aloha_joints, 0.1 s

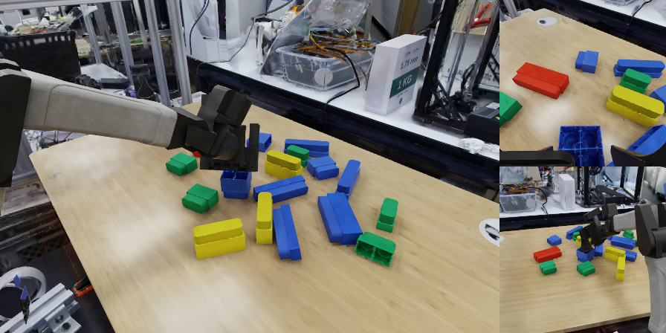R joints 7 116 88 -11 -31 -25, 518 137 77, 59 60 -54, 73 -69 3, 74. Camera 224 -397 468, 45 71 -54, 83 -55 -4
[0.123, 2.025, 1.528, -0.192, -0.550, -0.442, 1.00]

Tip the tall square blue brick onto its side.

[0.132, 2.042, 1.531, -0.198, -0.546, -0.446, 0.99]
